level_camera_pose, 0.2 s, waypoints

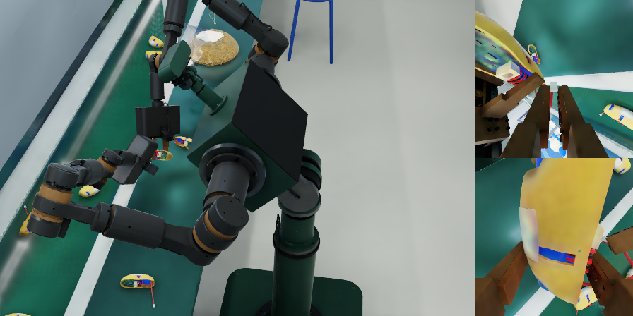R -235 1178 1545, 2 86 -50, -71 -34 -62, 37. L -267 1169 1498, 18 64 75, -54 70 -47, 5. Base. Camera 1331, 0 61 79, 100 0 0
R441795636502586450429466438037 L433792624518564575446570453005 B500500500

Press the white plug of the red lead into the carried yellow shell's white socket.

R441794636502586450429466439030 L433791625516563576453572450002
